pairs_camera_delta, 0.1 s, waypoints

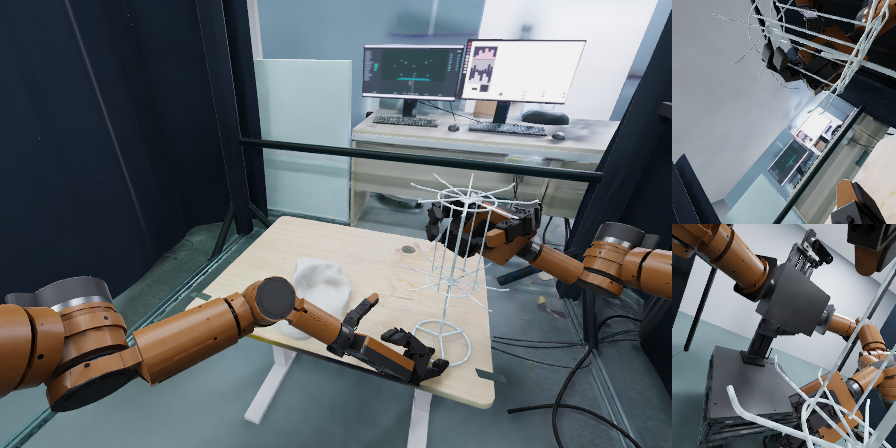R 251 24 609, -54 36 -76, 81 -1 -58, 74, tips -94 -64 157, -129 -153 146, -96 -163 150, -38 -89 37, -19 -109 35. L 138 203 730, 40 -67 63, 92 31 -25, 150, tips -94 46 167, -173 200 128, -162 233 107, -37 91 42, -18 109 36. Base. Camera 649, 0 -87 -50

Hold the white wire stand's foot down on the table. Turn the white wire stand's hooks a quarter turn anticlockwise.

R: position x=+3 y=-3 z=+3 rotation rx=+0.9 ry=+3.8 rz=+2.1 grip=+42 thumb thumb_x=-1 thumb_y=+3 thumb_z=+2 index index_x=-20 index_y=-23 index_z=-1 middle middle_x=-28 middle_y=-34 middle_z=-7 ring ring_x=+0 ring_y=+0 ring_z=+1 little little_x=-1 little_y=-1 little_z=-1 | L: position x=+1 y=+0 z=+0 rotation rx=-0.2 ry=-0.9 rz=-0.3 grip=+1 thumb thumb_x=+0 thumb_y=+0 thumb_z=+0 index index_x=-1 index_y=+1 index_z=-1 middle middle_x=+0 middle_y=+0 middle_z=+0 ring ring_x=+0 ring_y=+0 ring_z=+0 little little_x=-1 little_y=+0 little_z=-1 | base forward=+0 left=+0 turn_left=+0.0
